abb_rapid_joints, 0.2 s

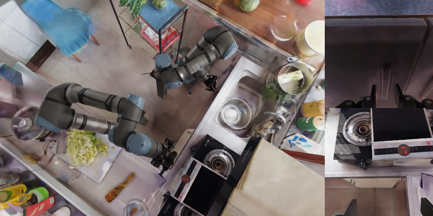R joints -72 -53 -113 -77 82 15, 373 -278 1076, 46 1 -89, 1 -100 -1, 88. L joints -29 -161 -140 63 47 48, 466 404 524, 78 0 -62, 0 -100 0, 28. Camera 281 -199 1888, -9 13 -99, 83 56 0
T_ROB_R: MoveAbsJ [-71.9,-53.5,-112.7,-77.2,82.5,15.5], vmax, fine, tool0;
T_ROB_R: g_MoveTo 87.6;
T_ROB_L: MoveAbsJ [-29.0,-160.9,-140.1,62.6,46.7,47.8], vmax, fine, tool0;
T_ROB_L: g_MoveTo 28.0;

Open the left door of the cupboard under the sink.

T_ROB_L: MoveAbsJ [-31.4,-162.5,-136.9,62.7,47.9,45.0], vmax, fine, tool0;
T_ROB_L: g_MoveTo 23.5;
